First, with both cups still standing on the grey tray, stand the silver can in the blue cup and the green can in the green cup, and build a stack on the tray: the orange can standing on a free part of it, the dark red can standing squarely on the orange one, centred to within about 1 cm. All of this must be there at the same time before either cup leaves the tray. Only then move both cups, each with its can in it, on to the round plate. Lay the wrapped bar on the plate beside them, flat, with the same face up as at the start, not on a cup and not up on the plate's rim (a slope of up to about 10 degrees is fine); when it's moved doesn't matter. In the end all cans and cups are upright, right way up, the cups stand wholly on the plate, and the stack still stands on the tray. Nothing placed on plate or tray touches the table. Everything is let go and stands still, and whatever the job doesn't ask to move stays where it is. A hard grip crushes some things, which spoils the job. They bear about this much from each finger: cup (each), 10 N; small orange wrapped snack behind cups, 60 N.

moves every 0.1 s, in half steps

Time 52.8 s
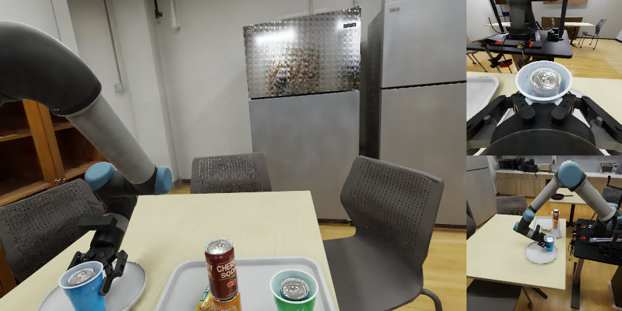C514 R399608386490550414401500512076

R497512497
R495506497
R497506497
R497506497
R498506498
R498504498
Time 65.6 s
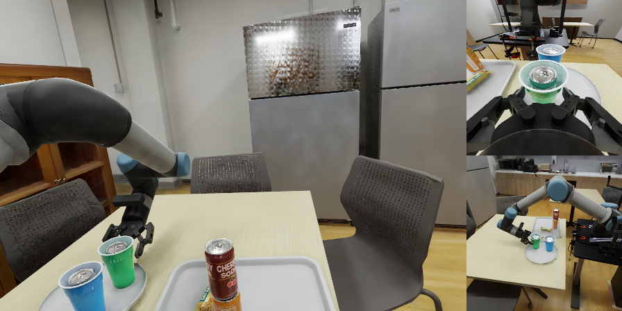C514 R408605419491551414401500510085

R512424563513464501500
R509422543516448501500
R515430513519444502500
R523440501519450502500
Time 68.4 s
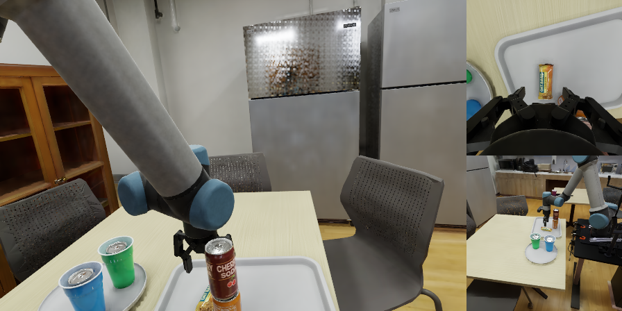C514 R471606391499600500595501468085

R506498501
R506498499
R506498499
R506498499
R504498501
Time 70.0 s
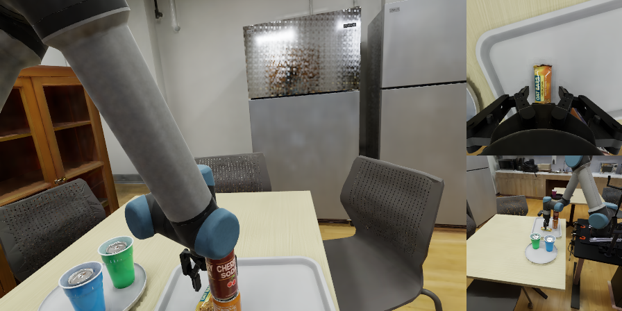C514 R473618390500600500594500466068

R497532497
R498516498
R498508498
hold
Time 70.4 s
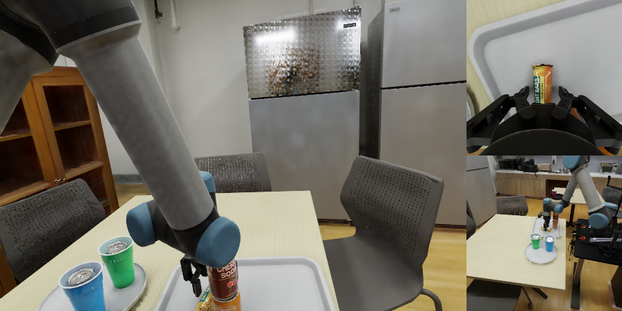C514 R473621390500600500594500466068

hold
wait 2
R498502500500502500460
R498500500500502500460
R498500500500502500460
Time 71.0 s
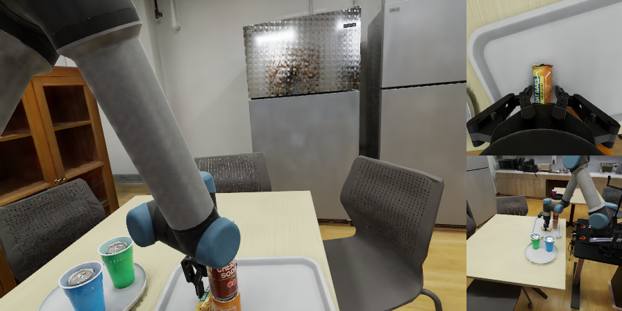C514 R473621390500600500594500465046

R498498498500500500460
R496486501500500500461
R492474502500500500467
R467446507500500500467
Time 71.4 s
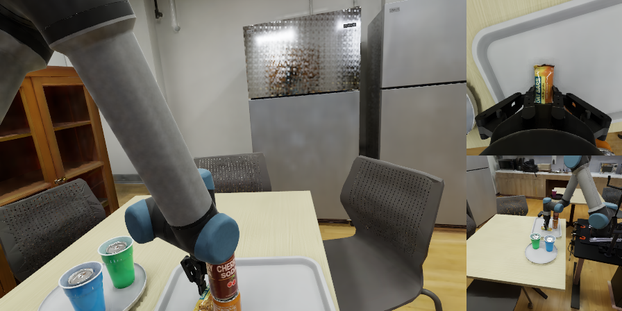C514 R472618390499600500594501465033

R445426512500498500467
R410412519
R392412523
R375414527
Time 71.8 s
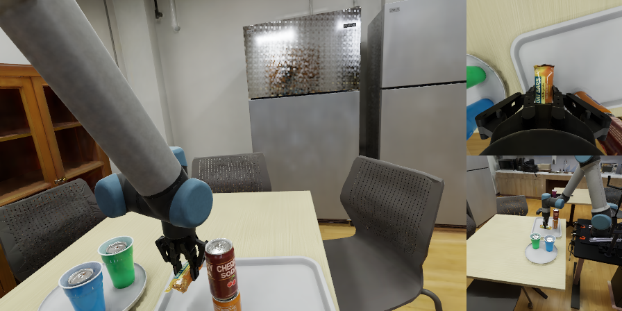C514 R456604393499600500594501466033

R373420528500498498490
R371426526
R369428528502496500490
R369432530
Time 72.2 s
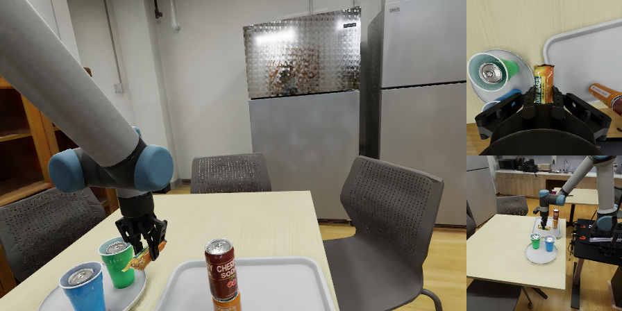C514 R433591397500600499595500468033

R366434531
R364442532500498498490
R362448532
R360470532
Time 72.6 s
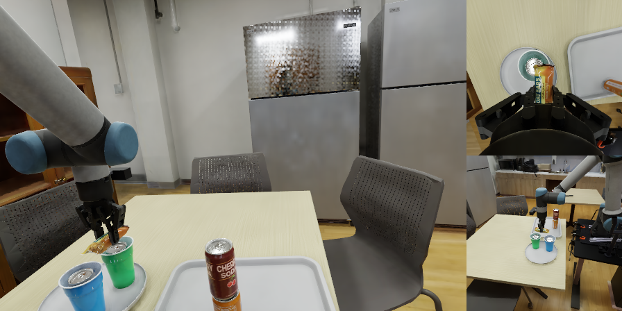C514 R408582403500600499595500469033

R357488531502498500490
R369526528
R385554525
R414596521500498500490
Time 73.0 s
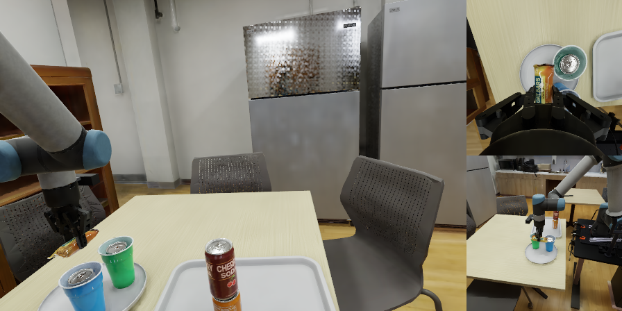C514 R385588407500600500595500470033

R434616516
R461628510
R475622506
R490600502
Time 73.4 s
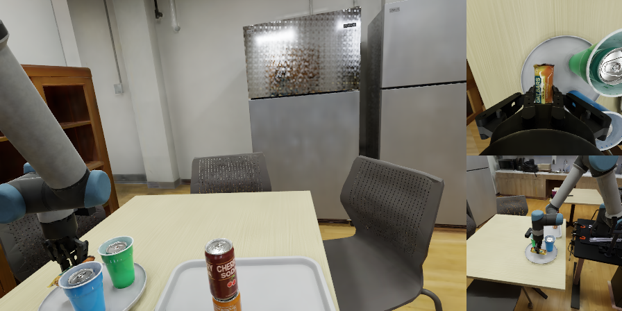C514 R378610409500600500596500471033

R494580499
R498550500
R498534500
R498514500
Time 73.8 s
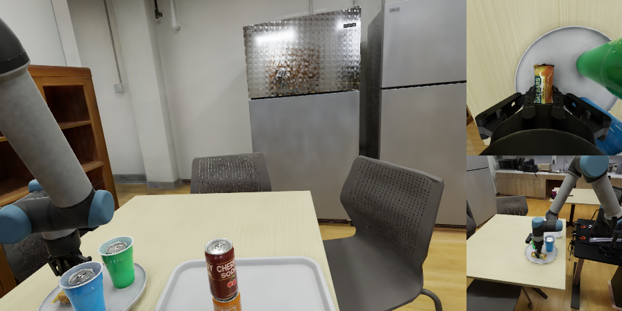C514 R378620409500600499596500471033

R498506500
hold
hold
R498500500500500500540
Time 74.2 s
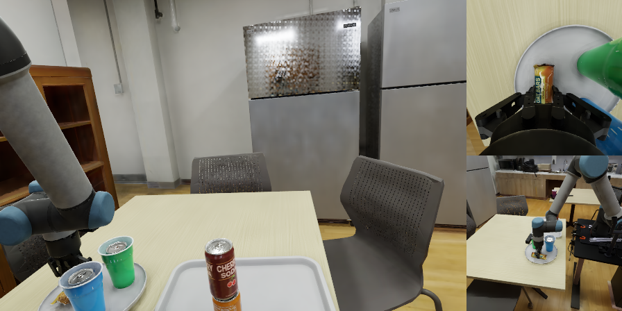C514 R378620409500600500596500471033

R498498500500500500540
R498488500500498500540
R498476500500500502540
R498442502502500502533
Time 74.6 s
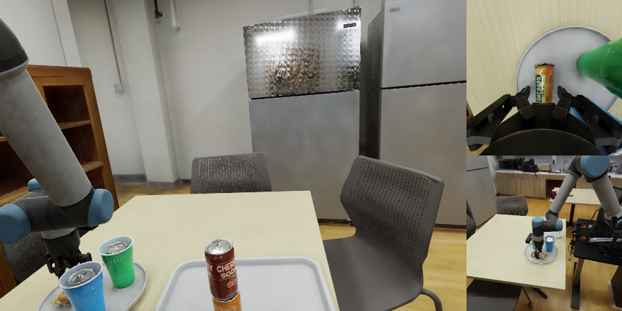C514 R378618409500600499596500471069

R500414502502500500522
R495380503502500500510
R489366504
R475364509
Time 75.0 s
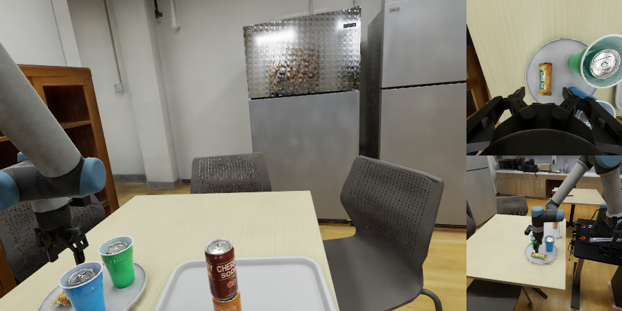C514 R376598409500600500596500471085

R468372513
R466394512
R470412511
R479442507
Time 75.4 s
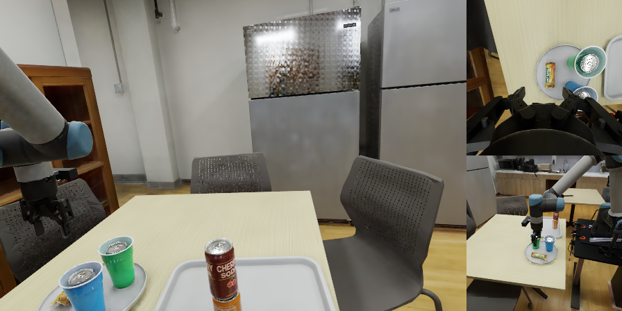C514 R371580411500600500596500471084

R485458507
R495478503
R498486502
R500492500
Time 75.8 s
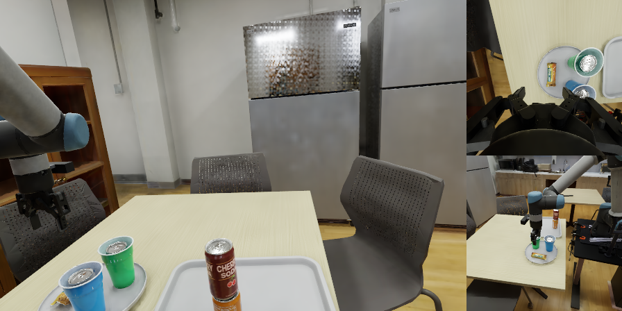C514 R369577412500600500596500471084

R500492502
R500494502
R500496500
hold
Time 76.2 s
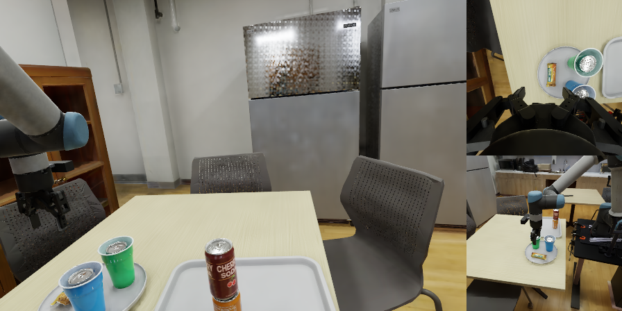C514 R369576412500600500596500471084

hold
hold
hold
hold
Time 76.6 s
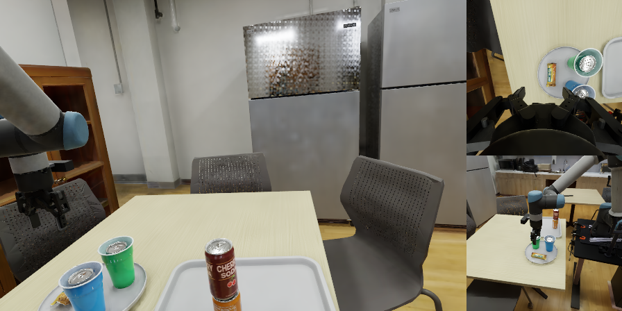C514 R369576412500600500596500471084

hold
hold
hold
hold
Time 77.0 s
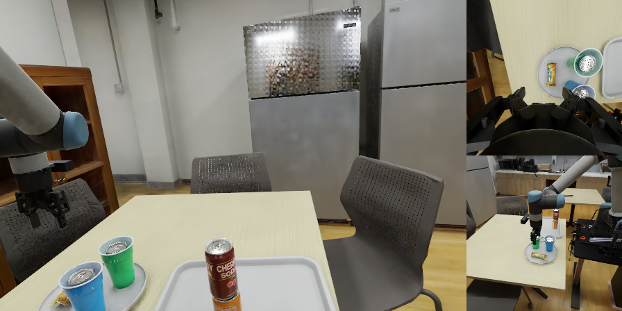C514 R369576412500600500596500471084

hold
hold
hold
hold
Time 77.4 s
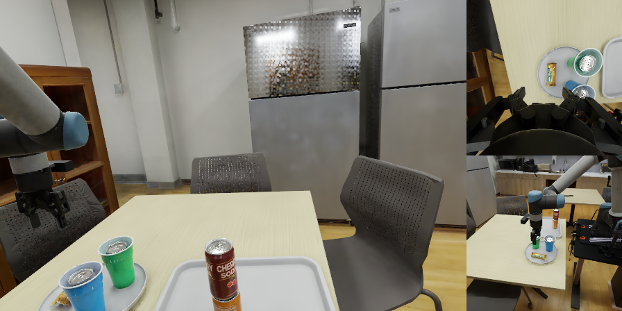C514 R369576412500600500596500471084

done
